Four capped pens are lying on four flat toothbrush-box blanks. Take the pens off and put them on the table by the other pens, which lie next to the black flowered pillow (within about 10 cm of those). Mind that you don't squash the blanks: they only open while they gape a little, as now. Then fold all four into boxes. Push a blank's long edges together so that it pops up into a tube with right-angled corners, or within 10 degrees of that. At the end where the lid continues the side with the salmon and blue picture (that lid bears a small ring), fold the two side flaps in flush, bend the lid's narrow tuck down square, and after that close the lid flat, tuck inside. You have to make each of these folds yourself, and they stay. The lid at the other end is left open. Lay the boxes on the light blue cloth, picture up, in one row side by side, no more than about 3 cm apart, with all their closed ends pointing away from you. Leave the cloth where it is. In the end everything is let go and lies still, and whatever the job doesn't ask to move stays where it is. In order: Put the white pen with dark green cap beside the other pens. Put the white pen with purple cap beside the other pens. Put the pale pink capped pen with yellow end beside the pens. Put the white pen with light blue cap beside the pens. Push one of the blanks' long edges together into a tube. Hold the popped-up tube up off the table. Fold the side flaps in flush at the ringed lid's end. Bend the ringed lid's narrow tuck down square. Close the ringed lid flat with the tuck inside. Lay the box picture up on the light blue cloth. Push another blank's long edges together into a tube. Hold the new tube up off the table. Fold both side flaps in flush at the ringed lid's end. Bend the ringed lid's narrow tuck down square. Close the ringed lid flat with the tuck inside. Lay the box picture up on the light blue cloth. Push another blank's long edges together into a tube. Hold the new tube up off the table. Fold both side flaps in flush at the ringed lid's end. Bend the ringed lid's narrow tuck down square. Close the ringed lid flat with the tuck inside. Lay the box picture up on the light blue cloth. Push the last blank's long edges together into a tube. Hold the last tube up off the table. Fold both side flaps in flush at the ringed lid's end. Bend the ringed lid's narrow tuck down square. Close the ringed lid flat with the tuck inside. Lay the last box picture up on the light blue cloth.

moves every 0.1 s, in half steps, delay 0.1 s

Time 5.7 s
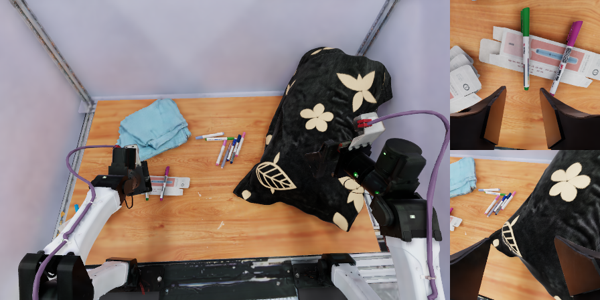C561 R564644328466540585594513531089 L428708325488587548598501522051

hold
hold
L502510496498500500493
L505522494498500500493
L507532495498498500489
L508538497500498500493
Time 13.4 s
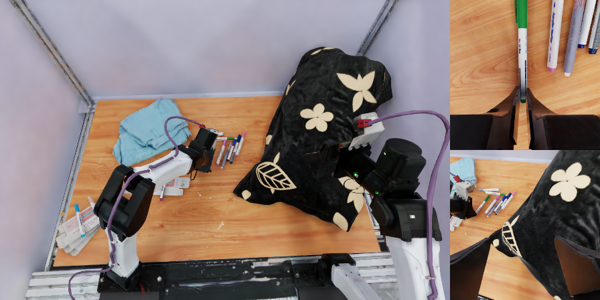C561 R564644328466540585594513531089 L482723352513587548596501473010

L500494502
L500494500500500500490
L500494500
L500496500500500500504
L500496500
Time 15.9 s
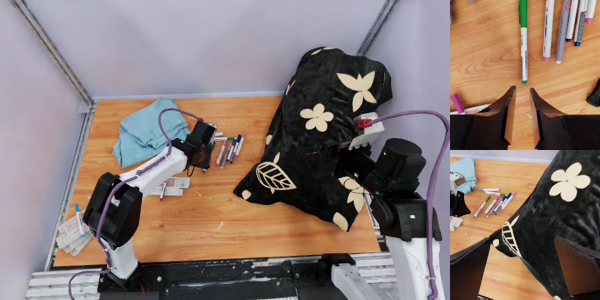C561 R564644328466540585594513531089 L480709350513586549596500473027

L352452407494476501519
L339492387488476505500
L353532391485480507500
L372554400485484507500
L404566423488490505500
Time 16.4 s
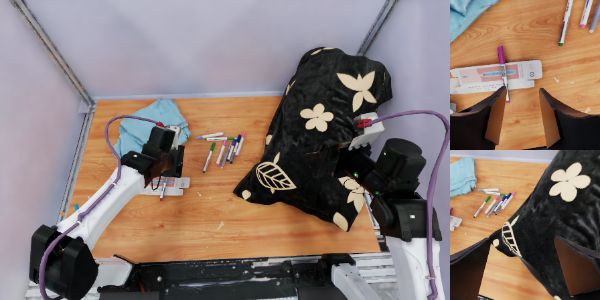C561 R564644328466540585594513531089 L454696335506584553599500488049

L425572441488492503500
L457568466492496501500
L478562482
L492544497
L496528504
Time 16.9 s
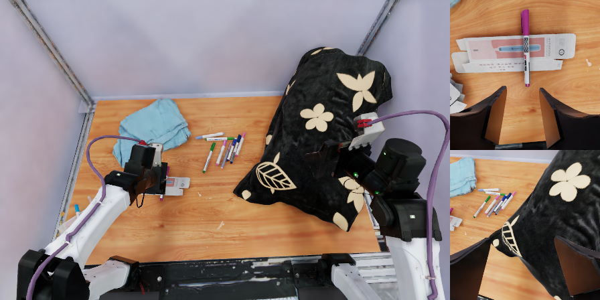C561 R564644328466540585594513531089 L443705324502588548600502492049

L495518506
L496520504
L494520499
L494520497
L494520497
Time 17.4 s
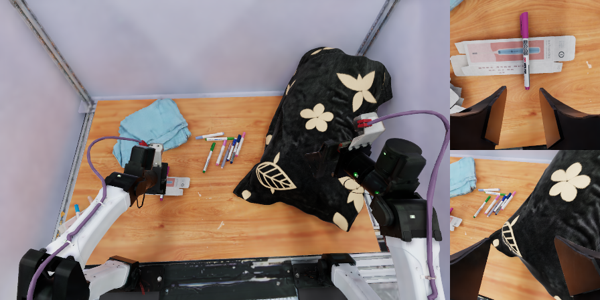C561 R564644328466540585594513531089 L443706325503587550600501492049

L498514498
L500508500
L500506500
L500506498
L500506498
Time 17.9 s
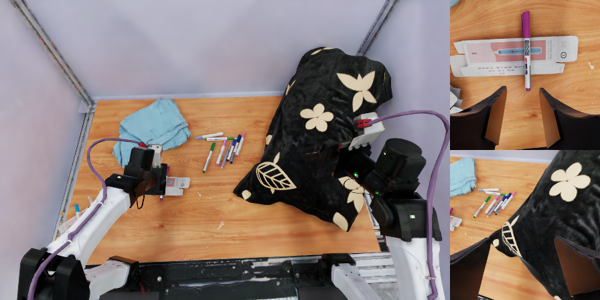C561 R564644328466540585594513531089 L442707325503587550600501493049

L498506498
L498504498
hold
hold
hold
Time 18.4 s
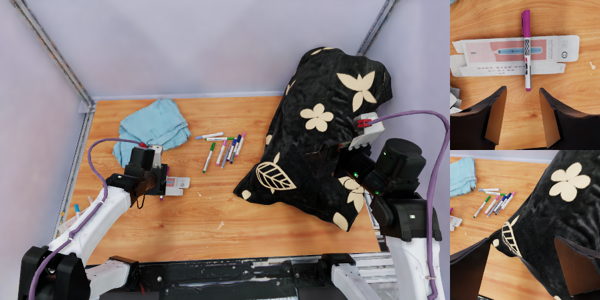C561 R564644328466540585594513531089 L442708325503587549600501493049

L502512496498498500494
L505524494498496500494
L508534495498494500489
L510538495500494500493
L512532501504492498492
L512528505506492499500
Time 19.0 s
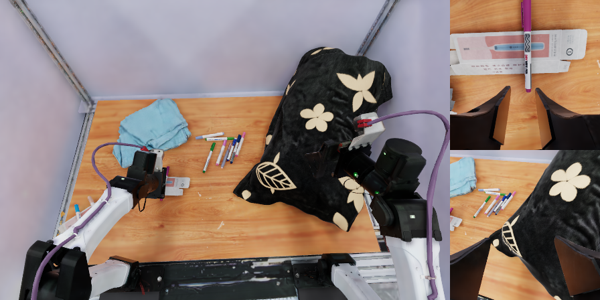C561 R564644328466540585594513531089 L442713323502589546600501493037

L509524509506494499500
L505524512506494501500
L503522510506494501500
L503522508506496501500
L503518506506496501500
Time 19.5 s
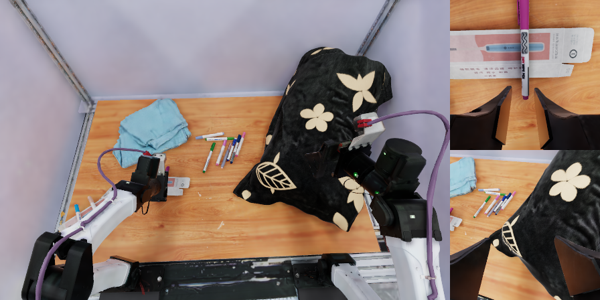C561 R564644328466540585594513531089 L443719322503589546600500494035

L503514506506496503500
L503508508506496503490
L503502508506496503490
L501500508504496502493
L499498506504496502500
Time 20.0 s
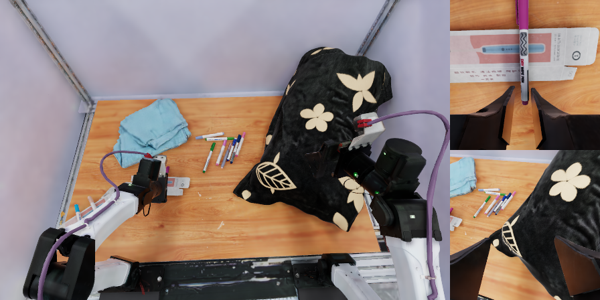C561 R564644328466540585594513531089 L443722323503588547600500494025

L500498504
L500498504
L500496502502496502481
L500494502502496500481
L500496500502498500488
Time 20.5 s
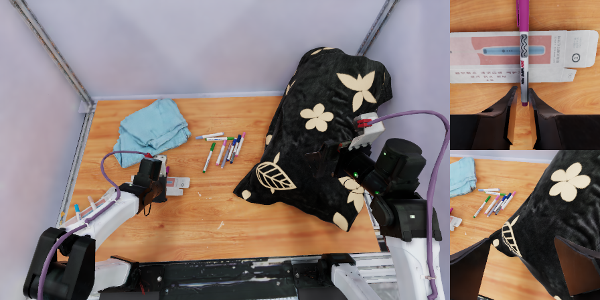C561 R564644328466540585594513531089 L444722323502588548600501495014

L500496500
L500488500
L500482500
L500460502
L500440500
L502420502
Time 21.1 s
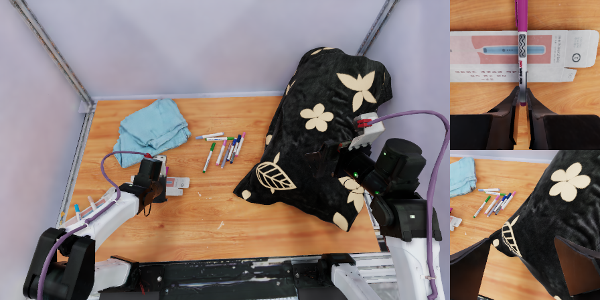C561 R564644328466540585594513531088 L443721322501588548600501496010

L503408508
L502430504
L498456498
L497478492
L499480494
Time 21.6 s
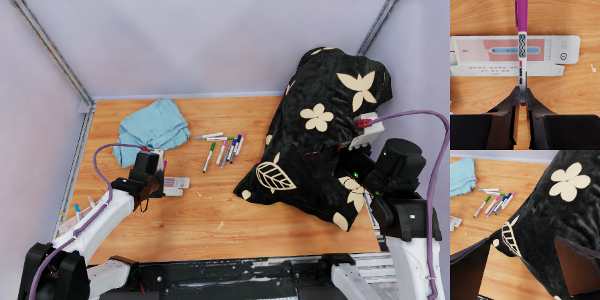C561 R564644328466540585594513531088 L444712324501587549600501496010

L500478502
L502476504
L501476506
L501482506
L500490502
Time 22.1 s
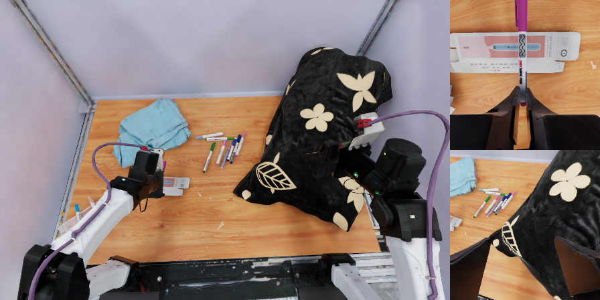C561 R564644328466540585594513531088 L443710323501587548600501496010

hold
hold
hold
hold
hold
L508486505500508500490
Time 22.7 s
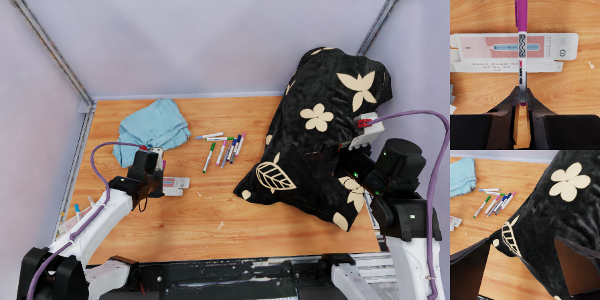C561 R564644328466540585594513531088 L443709323501587549600501496010

L515470507500518500490
L541454518502534498504
L566448524502548498500
L606458531500568498500
L631474538498580500490
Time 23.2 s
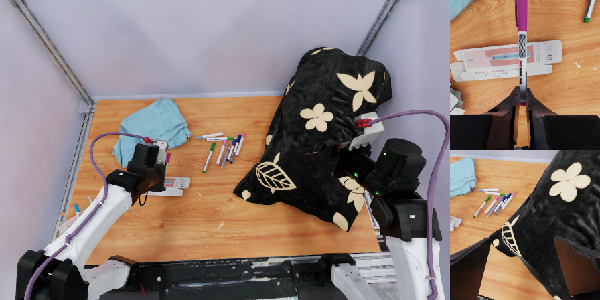C561 R564644328466540585594513531088 L449700328508585552599501484010

L645502543496588500490
L647518543498590500504
L645540543498590498500
L644552547503592494500
L627570541505588490490
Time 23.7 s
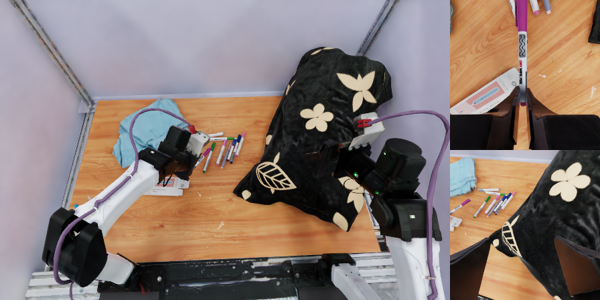C561 R564644328466540585594513531088 L474700337531586541579501438010

L609580536507582489490
L578580523507566489504
L563572518507554489500
L547556514507538489500
L537546509507526489490
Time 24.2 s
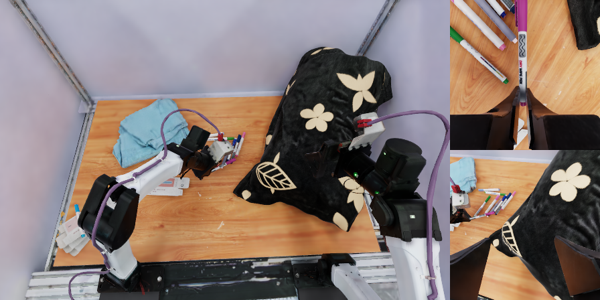C561 R564644328466540585594513531088 L487715342545586525550499413010

L528536504505518490490
L522534498501512490504
L517538489497510494500
L514546483494510495500
L510544481492508495490
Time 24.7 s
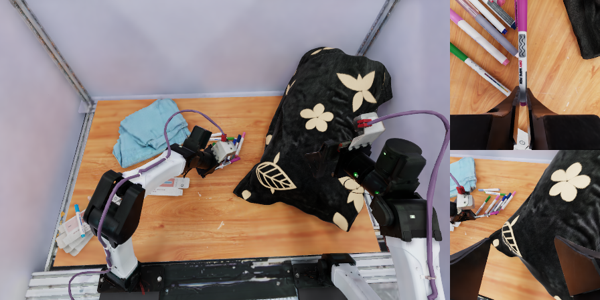C561 R564644328466540585594513531088 L490717345549583527545503411010

L508542479492508497490
L508536479492508497504
L508534479492508497500
L508534479492508497500
L508534479492508497490
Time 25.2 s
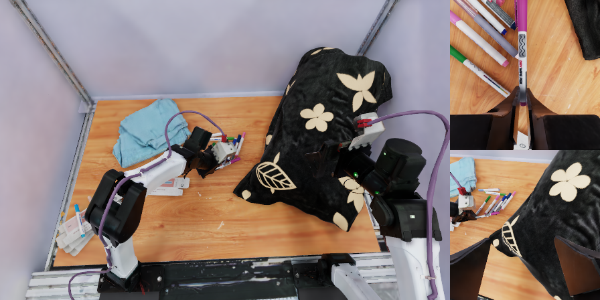C561 R564644328466540585594513531088 L490718345549583527545503411010

L506532478492508497490
L505520484494506497504
L505504492
L506496501
L502496502502500498490
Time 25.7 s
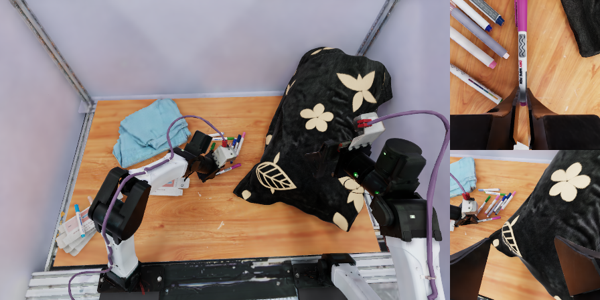C561 R564644328466540585594513531088 L491723342551583522542498409010

L500496502
L498498500502498500504
hold
hold
L498494502500498500490
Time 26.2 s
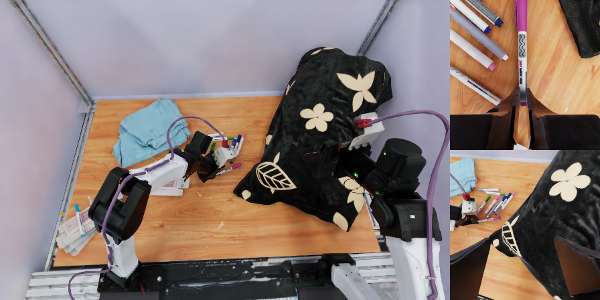C561 R564644328466540585594513531088 L491723342552583522541499409010

L500492504
L500492504502498500504
L500492504
L500492504
L500492504502500500490
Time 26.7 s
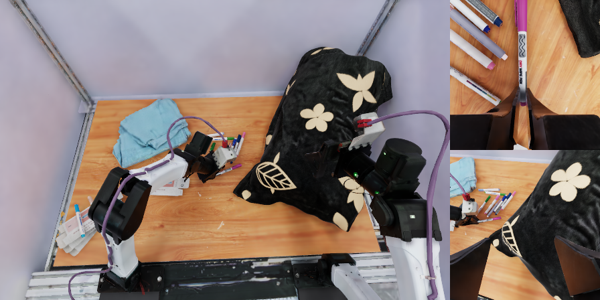C561 R564644328466540585594513531088 L491723342552583522541498409010

L500492504
L500492504502500500504
L500492504
L500494504
L500494504502500500514
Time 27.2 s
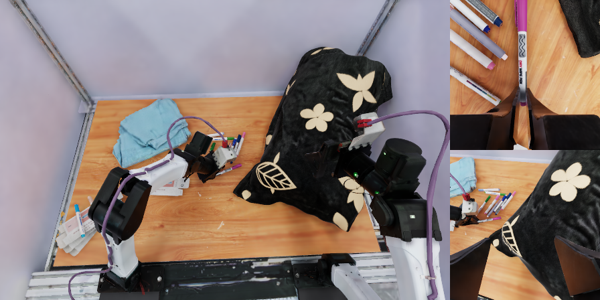C561 R564644328466540585594513531088 L491723342552583522541498409010

L500494504502500500513
L500494504500498500511
L500494504
L500496502
hold
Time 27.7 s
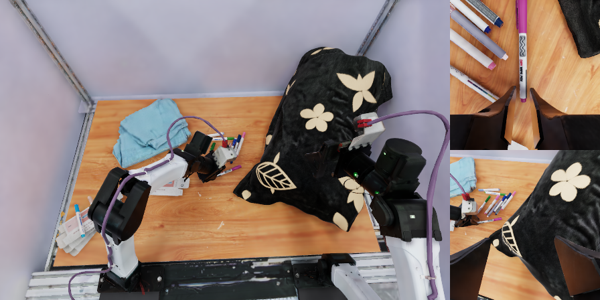C561 R564644328466540585594513531088 L491723342552583522541499409022

L498486502
L500472502
L494454499500498500500
L488444497500494500500
L461434483498476502500
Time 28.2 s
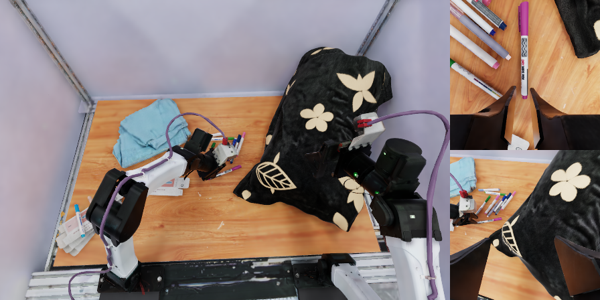C561 R564644328466540585594513531088 L491718343552582523541500409022

L438430470496460504500
L398434453494438503500
L363450436490422505500
L334478423483410507527
L328492423481406506527
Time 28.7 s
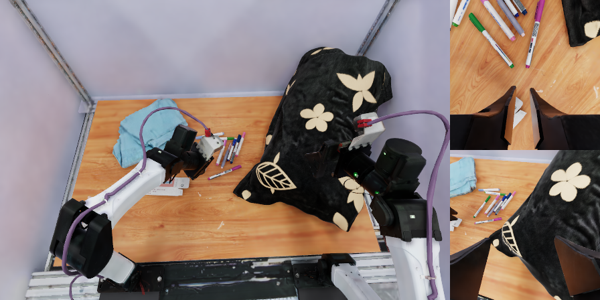C561 R564644328466540585594513531088 L479699337545580540564503423026

L328506421479404506519
L329514419477404506500
L329522417478406504500
L329528413478406504500
L331536409478408502500
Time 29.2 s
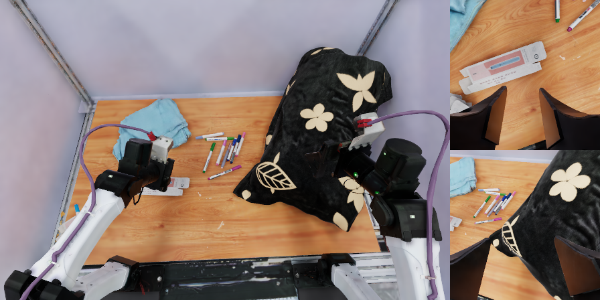C561 R564644328466540585594513531088 L447691325517581557596500470049

L336538407478410502500
L338544407476412500500
L342548408476412498500
L357554415478422496500
L375560421480430494500
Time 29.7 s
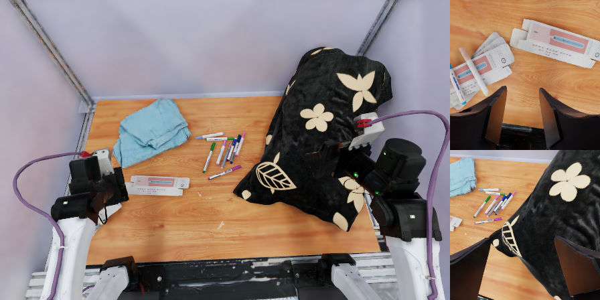C561 R564644328466540585594513531088 L414690311483582554595500530049

L405562435483446492500
L426564449485456493500
L454562470489470493500
L471564483491478493500
L484554495492486495500
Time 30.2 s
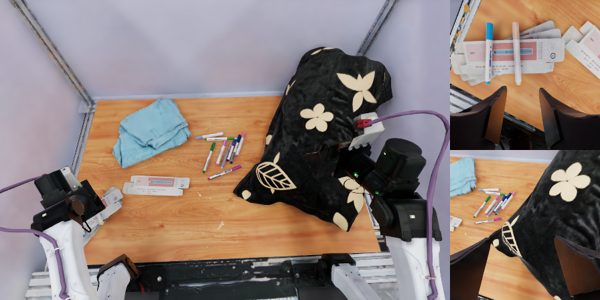C561 R564644328466540585594513531088 L397696300469586541580500560049

L488542499494490495500
L488534499494492497500
L490532497494494497500
L492534495492494497500
L492534495492494497500
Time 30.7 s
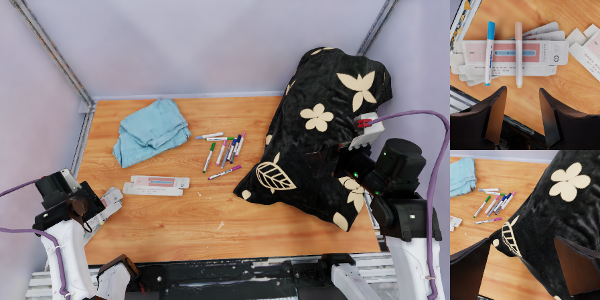C561 R564644328466540585594513531088 L396698301468586541578500562049

L494530495492496497500
L496516498
L496504500
hold
hold
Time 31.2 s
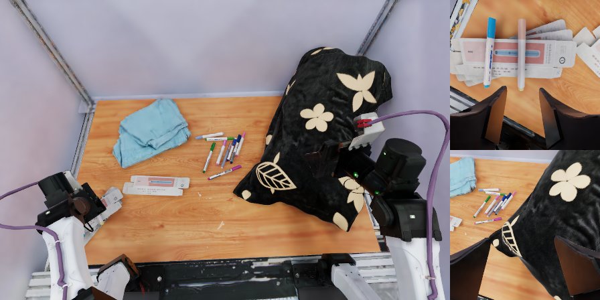C561 R564644328466540585594513531088 L395702300468587537577501564049

hold
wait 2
L500514496500502498493
L501526494500502498493
L499538492500504498486
L498536498502506500491
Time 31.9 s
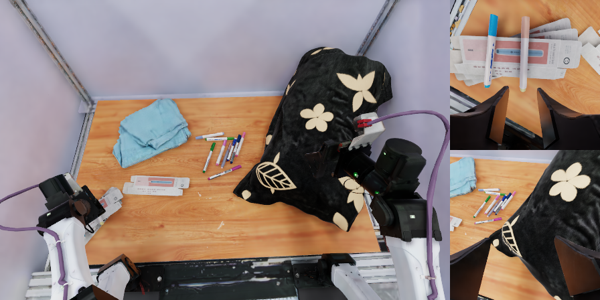C561 R564644328466540585594513531088 L395705298468588535576501565042

L498530504504508502494
L499526510506508503500
L499524512506508503500
L499522512506508501500
L499518512506508501500
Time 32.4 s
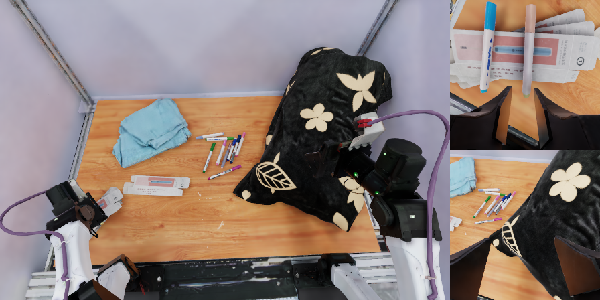C561 R564644328466540585594513531088 L395712297468588535576502565035

L501516510504508500500
L503510510504508500490
L503504510504508498490
L503500510504506498493
L505500510502506498500
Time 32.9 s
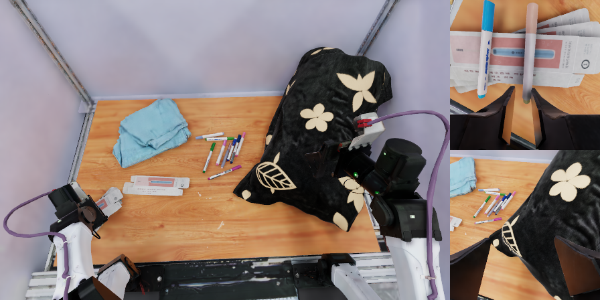C561 R564644328466540585594513531088 L395715297467588536576502565025

L505500508502506498500
L505500508502506498500
L505498507502506498481
L505496507502506498481
L504496504500504498489
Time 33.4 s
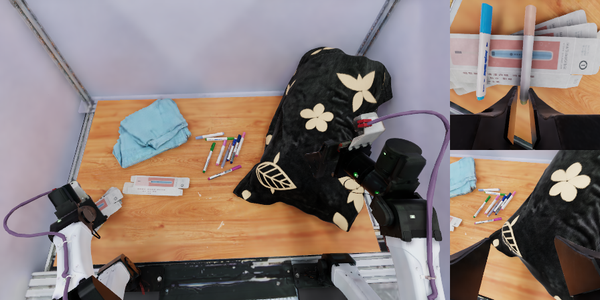C561 R564644328466540585594513531088 L395715297468587537576501564018

L502496502500502500495
L500490502500502500495
L500482502500502500495
L500460502
L500440502
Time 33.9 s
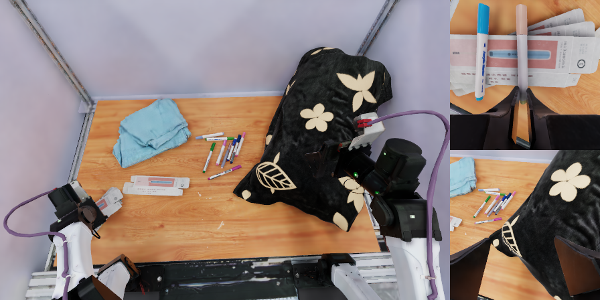C561 R564644328466540585594513531088 L395715298469588537577501563012

L498422504
L498414504
L502436498
L507460493
L509480491
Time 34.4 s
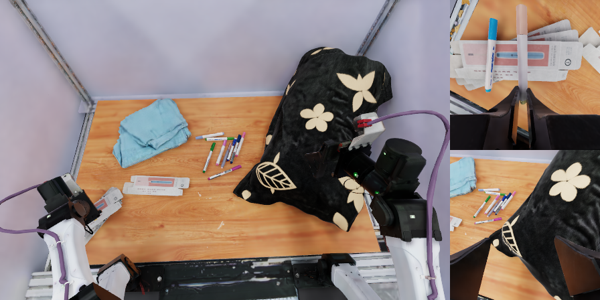C561 R564644328466540585594513531088 L394705299469587538578500563012

L507482493
L502480496
L500480498
L498480502
L498484504
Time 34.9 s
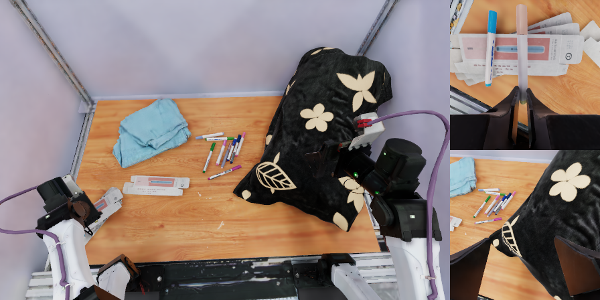C561 R564644328466540585594513531088 L395704298470588537578500563012

L500492502
hold
hold
hold
hold
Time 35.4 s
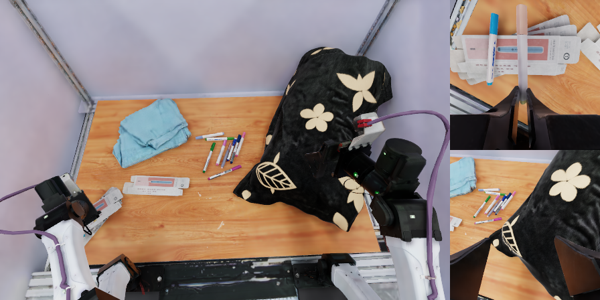C561 R564644328466540585594513531088 L395702298469588537578500563012

hold
L507486509502504502490
L517472516502508502490
L545462536502516502490
L568460550502522502490
L598472567500528500490
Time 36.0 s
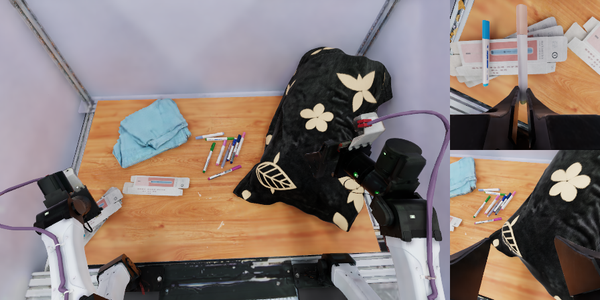C561 R564644328466540585594513531088 L397699301471587540581500558012

L612482574498528500490
L619494583498526502490
L619500587500524504490
L614504592504522504490
L611504604508522505490
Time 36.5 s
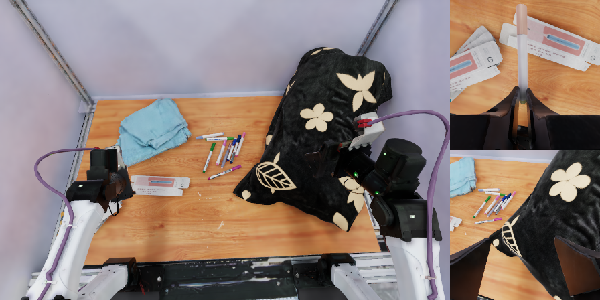C561 R564644328466540585594513531088 L425695317487587547596500527012

L613508612512524503490
L618512617514526503490
L620522617514528501490
L622526619516530501490
L622538617516532499490
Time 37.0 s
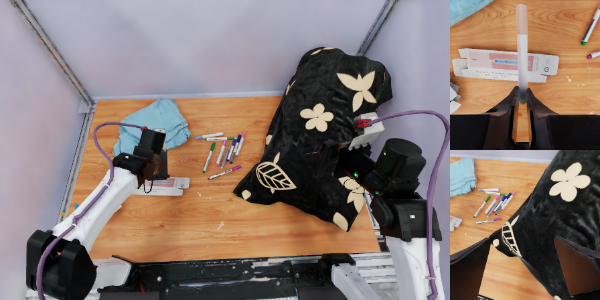C561 R564644328466540585594513531088 L450698335498587549600500503012

L622548615516536499490
L611560602514536499490
L601568589514536497490
L574570567512530497490
L554566551512524497490
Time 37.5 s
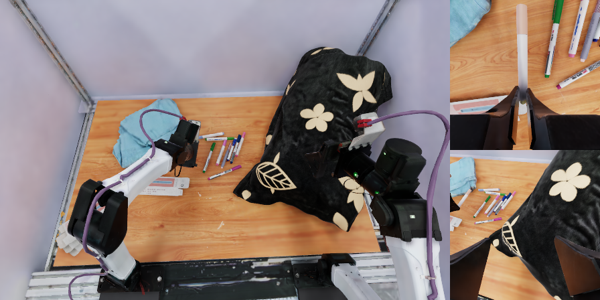C561 R564644328466540585594513531088 L470711352509586551598501481012

L535550539512514497490
L525538530512508495490
L516532520508504497490
L511532509506504499490
L506540499
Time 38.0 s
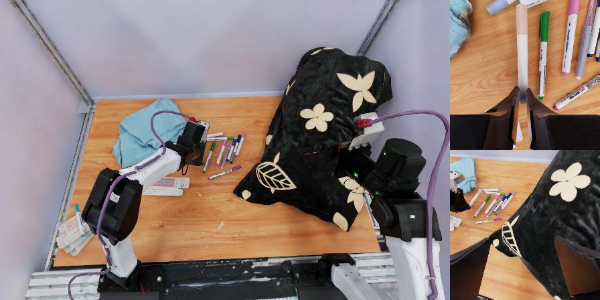C561 R564644328466540585594513531088 L475717358514583555597501474012

L505544494
L503544490
L501540490
L501534490
L501532490
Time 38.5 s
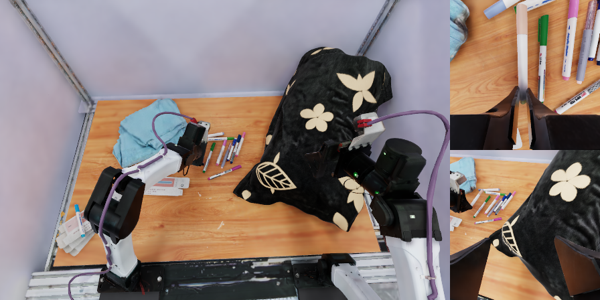C561 R564644328466540585594513531088 L476718359515582556596501474012

L499532490
L499532488
L499528488
L501518492
L502504500
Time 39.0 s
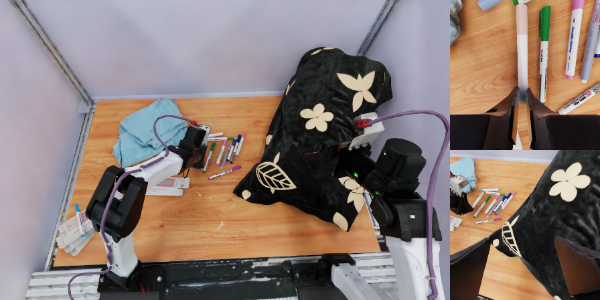C561 R564644328466540585594513531088 L476722357514583554596501473012

L502496504
L500496502
hold
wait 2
L498498500498498500514
L498498500498498500512
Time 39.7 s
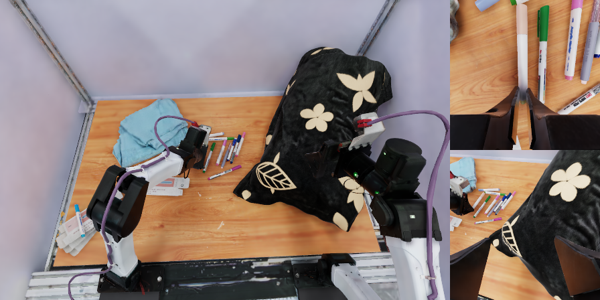C561 R564644328466540585594513531088 L476723357515582555596501473012

L498498500498498500510
hold
hold
hold
L498486500
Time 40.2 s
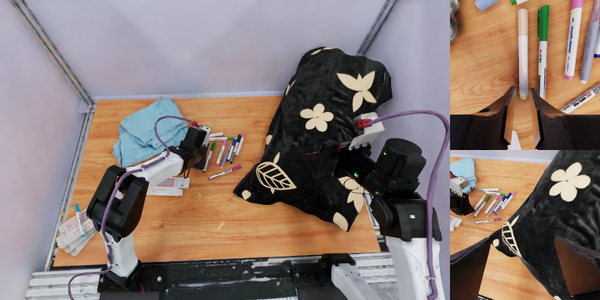C561 R564644328466540585594513531088 L476723357515583555596501473023

L500472502
L494452501
L492432503
L461412489504488498500
L436392476504480496500
